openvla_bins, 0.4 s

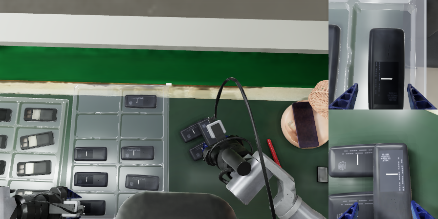R 156 100 1073, -24 -26 94, 90 -43 11, 57. L -265 303 1042, 54 18 82, 1 97 -23, 57. Camera 1125, 0 -23 -97

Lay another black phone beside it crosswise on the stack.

94 132 122 129 118 87 140 128 128 128 128 128 128 140
